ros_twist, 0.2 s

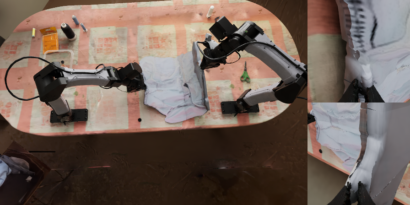R 150 -227 228, -14 46 -88, 9 -87 -48, 9. L 130 48 52, 2 -55 -84, 10 -83 55, 9. Camera -209 4 1010, 25 0 -97, -5 -100 -1

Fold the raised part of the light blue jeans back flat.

right_twist: {linear: {x: -0.005, y: 0.001, z: 0.000}, angular: {x: 0.02, y: -0.02, z: 0.00}}
right_gripper: {position: 0.000}
left_twist: {linear: {x: 0.003, y: 0.001, z: -0.017}, angular: {x: 0.02, y: 0.00, z: -0.02}}
left_gripper: {position: 0.000}
